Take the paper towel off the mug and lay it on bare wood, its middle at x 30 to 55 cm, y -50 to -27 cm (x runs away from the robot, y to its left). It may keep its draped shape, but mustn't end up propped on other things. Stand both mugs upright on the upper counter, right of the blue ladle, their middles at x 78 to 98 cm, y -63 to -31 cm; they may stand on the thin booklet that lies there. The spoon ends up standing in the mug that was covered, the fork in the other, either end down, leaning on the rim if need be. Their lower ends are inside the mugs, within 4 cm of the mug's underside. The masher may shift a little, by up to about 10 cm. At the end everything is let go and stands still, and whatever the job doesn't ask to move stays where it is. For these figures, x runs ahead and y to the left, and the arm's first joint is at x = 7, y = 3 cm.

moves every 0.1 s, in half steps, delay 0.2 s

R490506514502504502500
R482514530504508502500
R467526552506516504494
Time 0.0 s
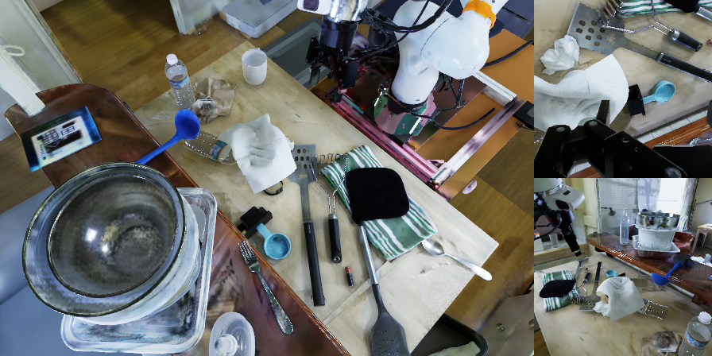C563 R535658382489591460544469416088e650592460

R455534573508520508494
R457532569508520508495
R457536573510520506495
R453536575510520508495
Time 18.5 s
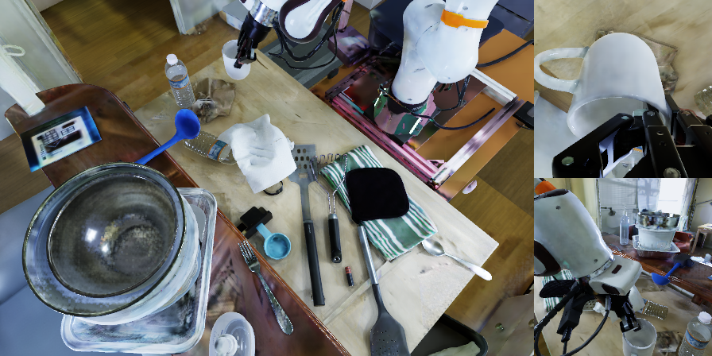C563 R480688440455589493513499401013e606573431

R443368459502500510490
R431370455502502508490
R421374453502502508490
R409384451504502508490
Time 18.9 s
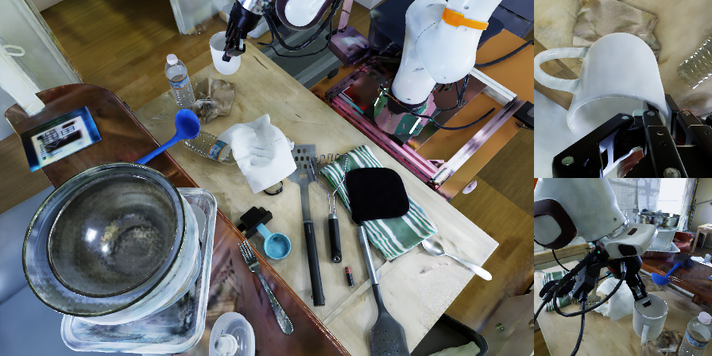C563 R472674432455589492514498401013e608573430

R401394451504502508490
R399410457504502506490
R418430473504504506490
R414436473506504506490
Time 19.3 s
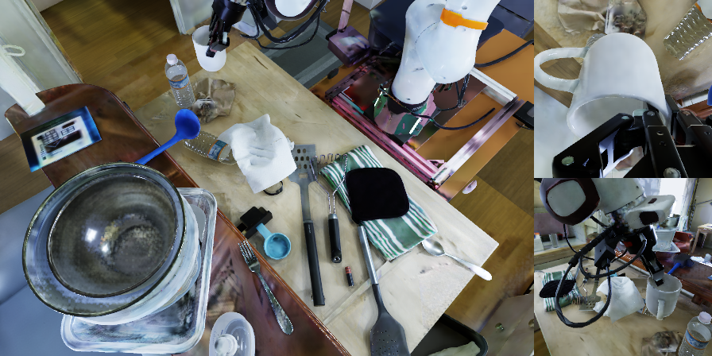C563 R462663424455589491515498401013e604573428

R410438469506504508490
R400436461506502508490
R416438467504502508490
R410442467504502508490
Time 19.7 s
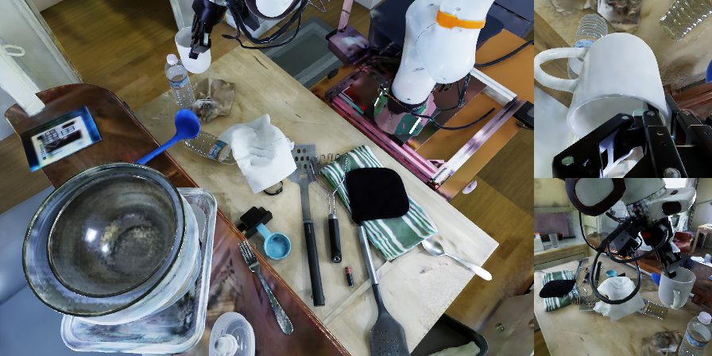C563 R451660419455589491515498401013e594574426

R406446467504504508490
R396446461504504508490
R412446467504504508490
R408448467504502508490
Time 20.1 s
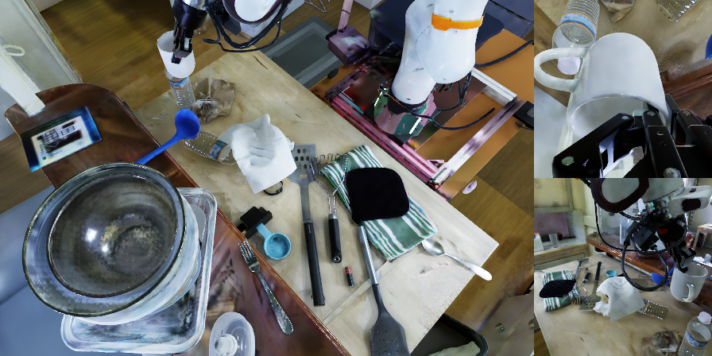C563 R442660415456589491515498401013e586577425

R404448465506502510490
R394446463506502510490
R410444469506504510490
R406446467506504510490
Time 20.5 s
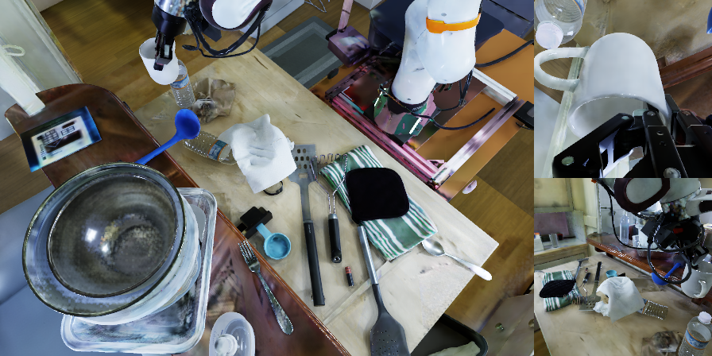C563 R430661409457590491516497401013e575581423

R400444465506504510490
R392442461506504510490
R408440467504504510490
R404442467506504510490
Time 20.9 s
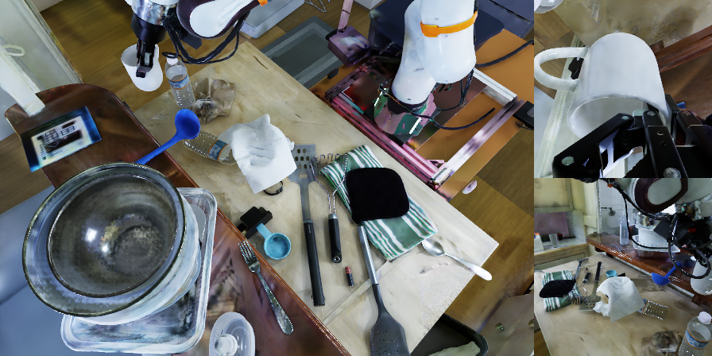C563 R420661404457590490517497401013e565587421

R398442465506504510490
R390442461506504510490
R404440467506504512490
R404456467506504512490
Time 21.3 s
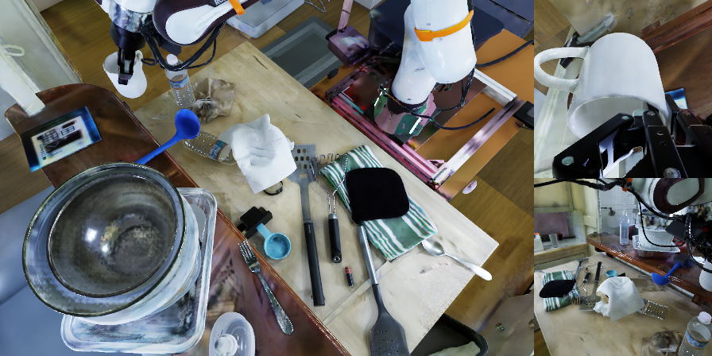C563 R411662400458590490517497402013e557594419

R404470467506504512490
R404478465506506512490
R416470471506506514490
R428476475506506514490
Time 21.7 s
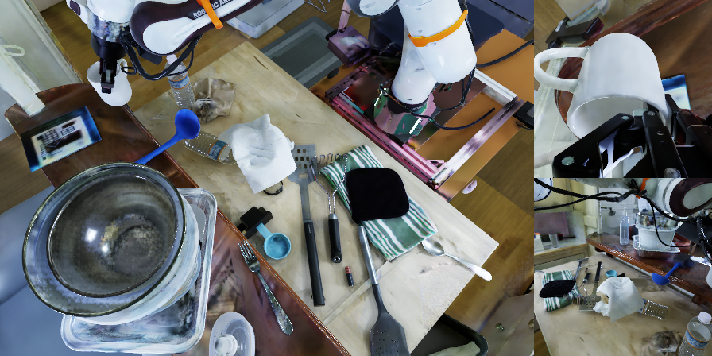C563 R401666396459591489518497402013e547604417

R442474481506506514490
R452472485506506514490
R458466487506506514490
R466470490506506512490
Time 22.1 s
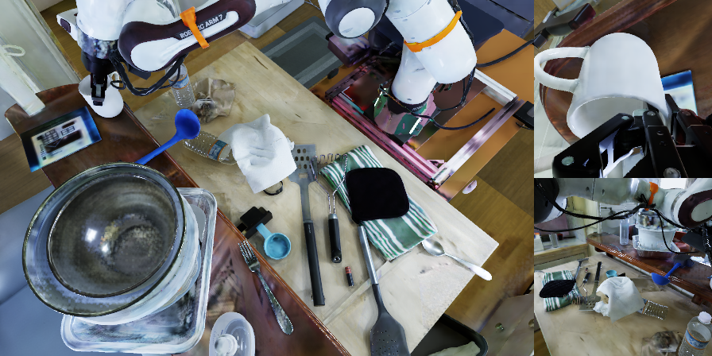C563 R395672393458590489518497402013e541613415

R472470492506506510490
R474476492508506510490
R476482492508506510490
R478488492508506508490
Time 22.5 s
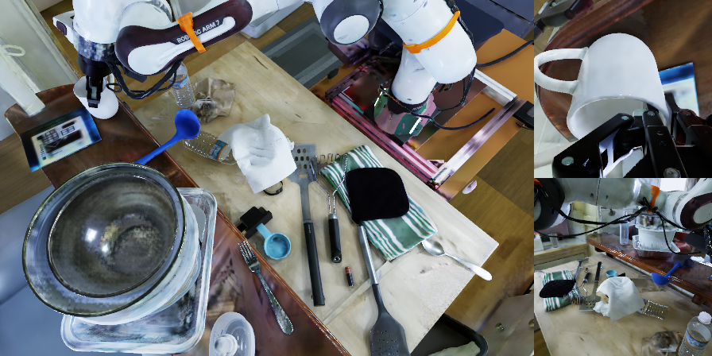C563 R392673392457590489518497402013e539616415

R478492492506506508490
R478498492506506508490
R480498492506506508490
R480498494506506508490
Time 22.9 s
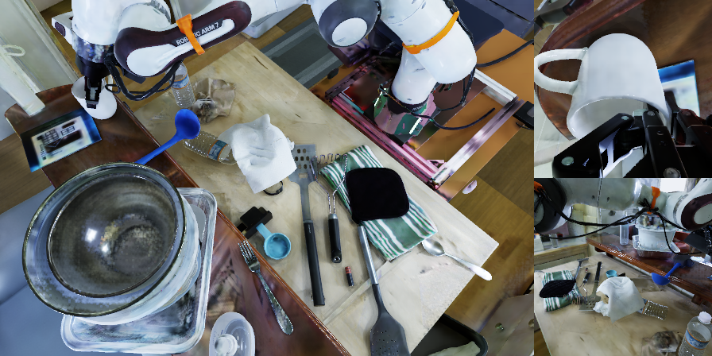C563 R392673392456589489518497402013e539617415

R482498494506506508490
R482498494506506508490
R482498494506506508490
R482498494506506508490
R482498494506506508490
R482498494506506508490
R482498494506506508490
R482498494506506508523
R482498494506506508523
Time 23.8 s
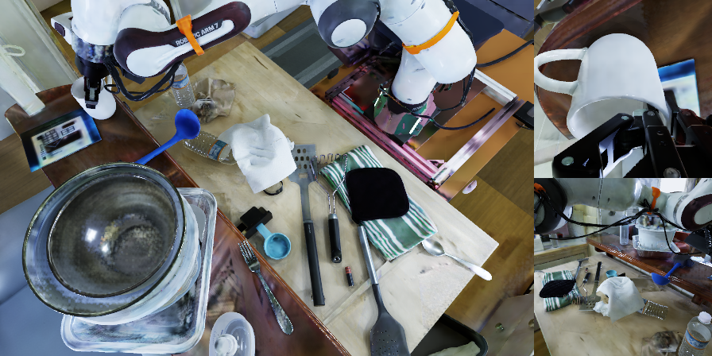C563 R391673392456589489518497402013e538618415

R482498494506506508523
R482484494506506508514
R484464494506506510505
R488456494504504508500
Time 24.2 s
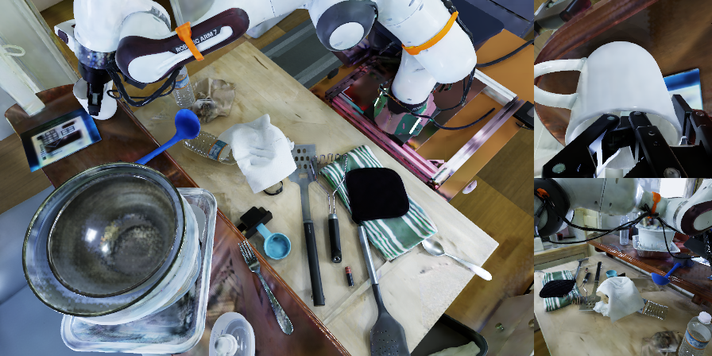C563 R390678392456589491517498401036e538619414

R492464498502502506500
R498480504
R502494508
R504502508
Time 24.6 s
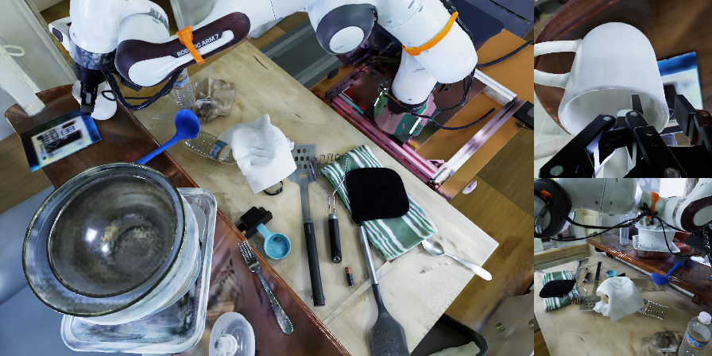C563 R389672390453588493516500401037e538620413

R506502504
R506502502
R510484500
R512464502
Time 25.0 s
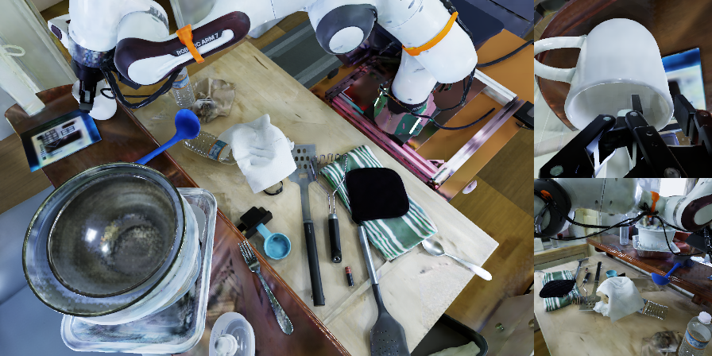C563 R388672391452588493515500401037e538619413

R520430502
R528402504
R552406509500496496500
R572420515502494496500
R588444517502490494500
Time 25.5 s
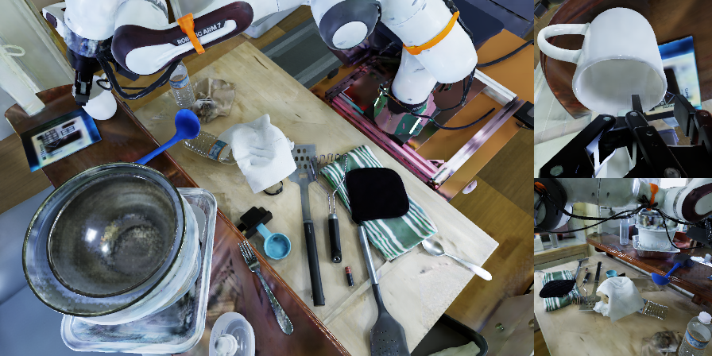C563 R390661391451587493515500401037e541614414

R606480521502486492507
R614504521502480494507
R622522521502478496506
R602526513500482496500
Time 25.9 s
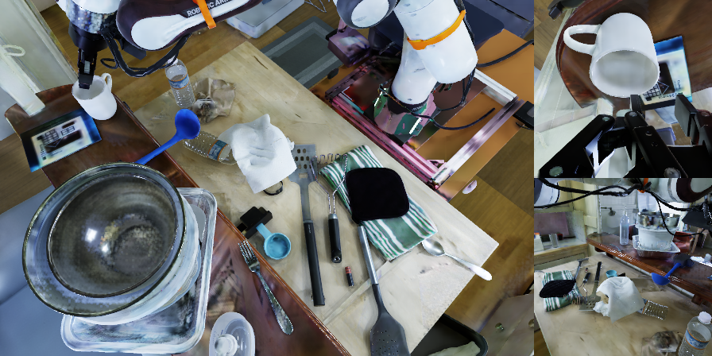C563 R401653395453588493519502402044e550601416

R606526511498480496505
R608524509496480496505
R616526511494478498500
R594518507494482498500
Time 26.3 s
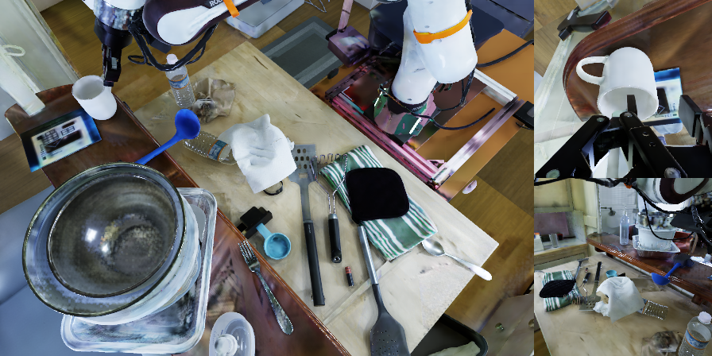C563 R411656398455589492524503403049e559592418

R598518507496480500505
R602518507496480500505
R610522509496478500500
R592516505496482500500
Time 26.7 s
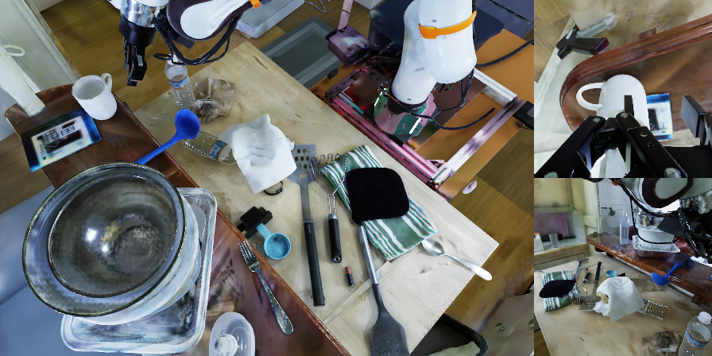C563 R422659401457589488531503405054e568585420

R594514507496482500500
R598516509496480502500
R606520511496478502500
R588516509496484502500
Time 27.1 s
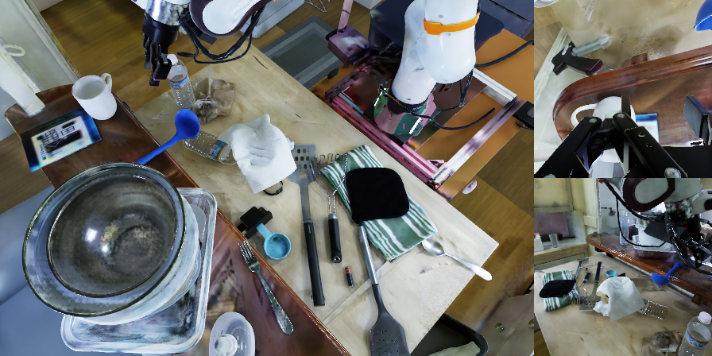C563 R434661403459590485538502407054e577580422

R590514509496484502509
R594514509496482502509
R604518511498480502507
R584514509498484502500
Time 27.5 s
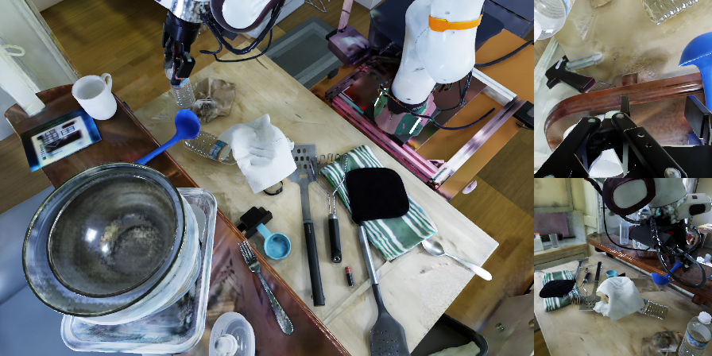C563 R445664406461590482544501410063e585577424

R586514511498484504505
R590516511498482504505
R600520515498480504505
R580516513498484504500
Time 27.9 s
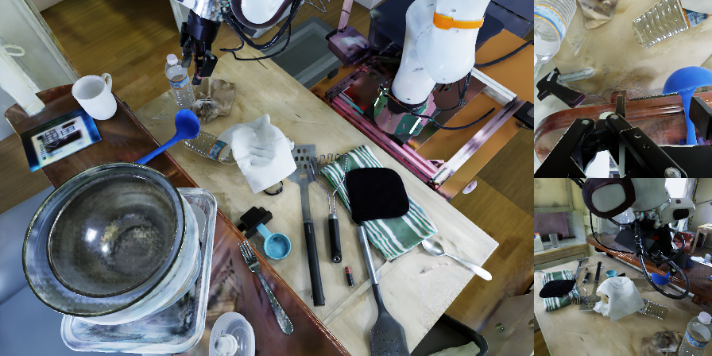C563 R458667408463591479551501414068e595574425

R584518513498484504505
R586522513498484504505
R596530513498482504500
R576524509496486504500
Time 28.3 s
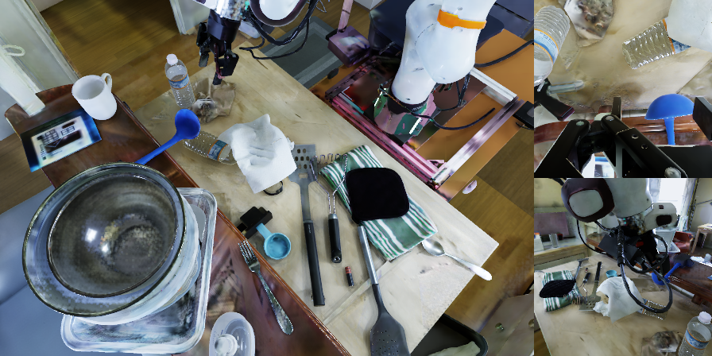C563 R469670411465591477557501418073e603573426

R578528507496484504500
R580534505496484504500
R588542505498482504500
R570534499498484504500
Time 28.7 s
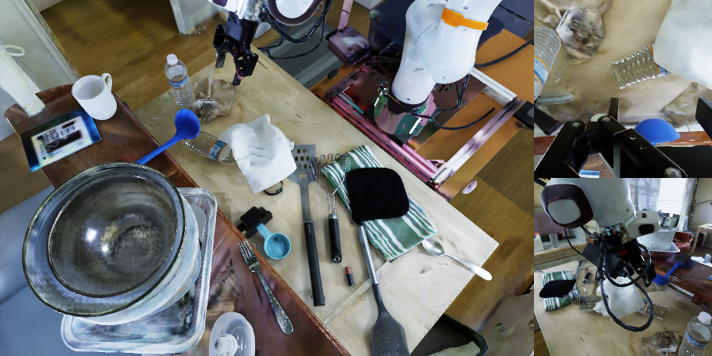C563 R480675413468591475562500422073e611573428

R570538497498484506509
R570542495496482506509
R578554495496482506507
R562542495496486506500
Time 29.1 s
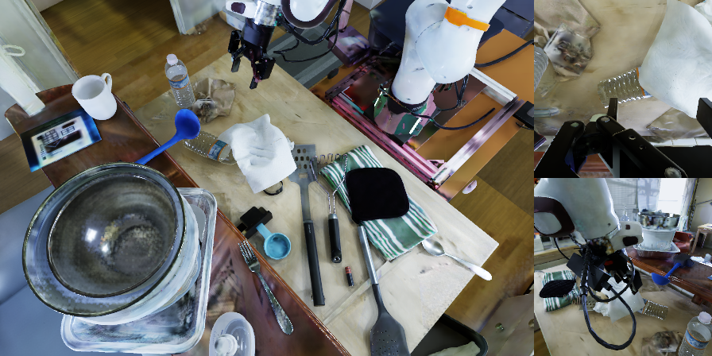C563 R489680414470592473567500426082e615573429

R558544495498486506504
R552540493498486506500
R550542493498486506500
R544538493496488506500
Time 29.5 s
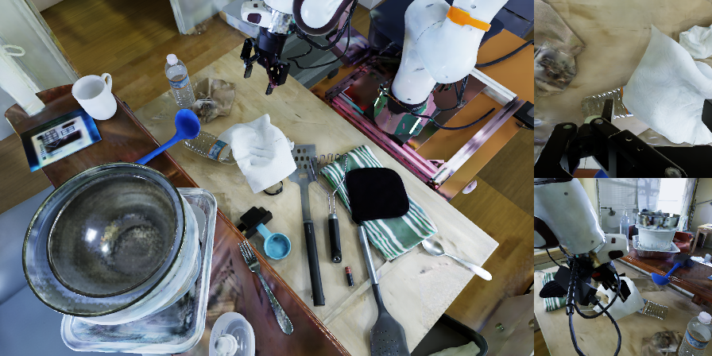C563 R498688415472592471572500431086e619573431

R534530494496490506500
R528524494496492506500
R522520494498492506500
R520518492498492506500
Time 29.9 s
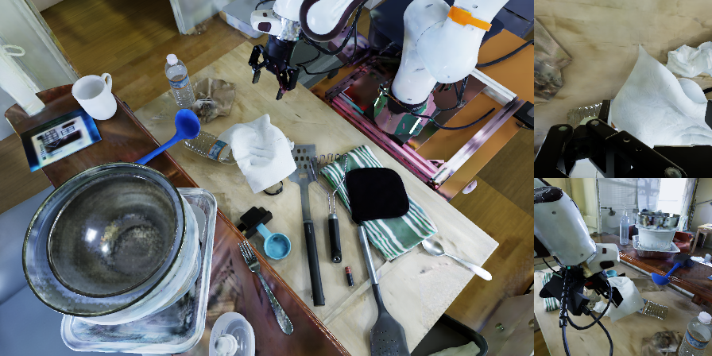C563 R503693415473591470574500433086e620573432

R518516492498494504500
R516514494498494504500
R516514494498494506500
R516516496498494506500
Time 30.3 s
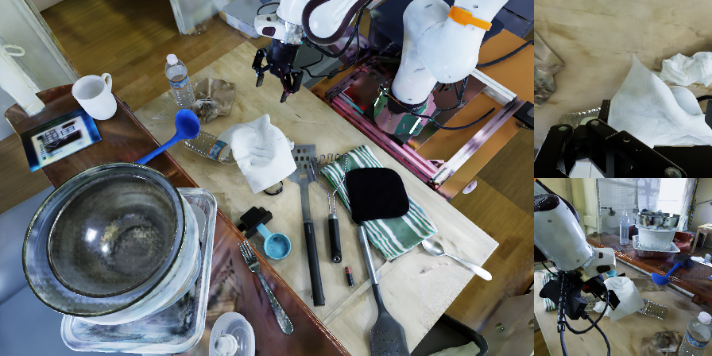C563 R505696415474592469576499435086e620573432

R512512494498496506500
R508506494498496506500
R504502494496498506500
R504500494496498506500
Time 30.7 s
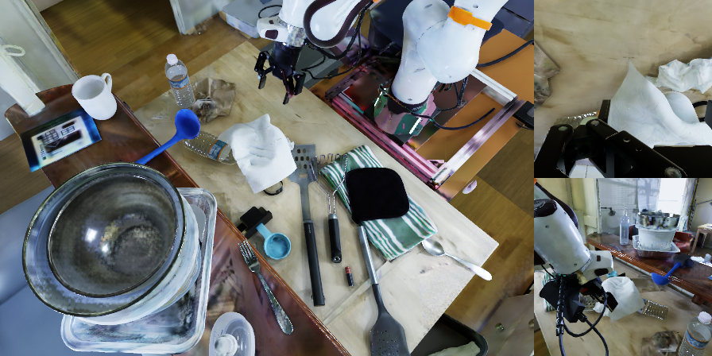C563 R506697415475592469577500436086e620573432

R504500496496498506500
R504500496
R504500496
R502500498
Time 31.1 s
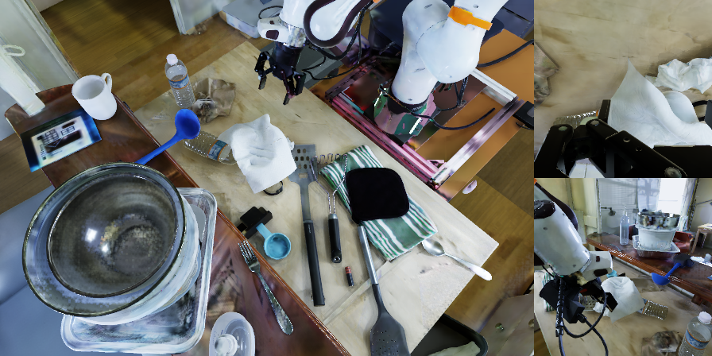C563 R507697414474591468577500436086e620574433

hold
hold
hold
hold
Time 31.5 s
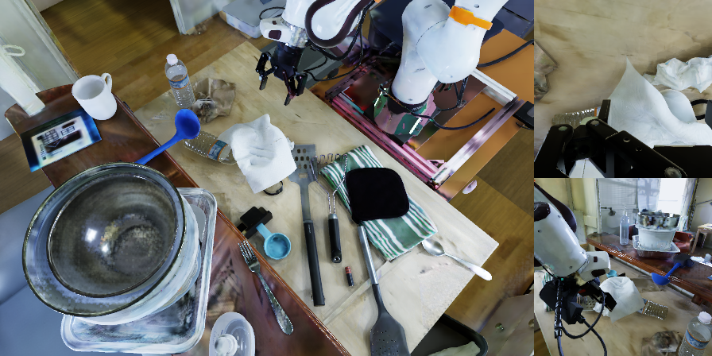C563 R507697414472590467578501437086e621574433

hold
R496512494
R492524490502498498500
R486540484
R480556482502496498500
